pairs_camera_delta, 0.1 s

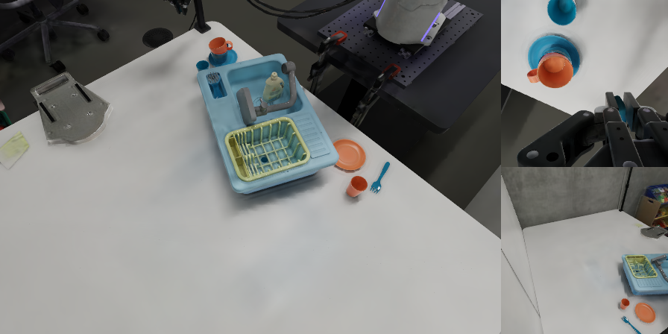R -194 -444 762, 7 24 97, -96 -25 14, 14. Camera 657, 1 -46 -89

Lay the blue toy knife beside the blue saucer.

position x=-7 y=+27 z=+53 rotation rx=-0.1 ry=-0.3 rz=+0.0 grip=-14
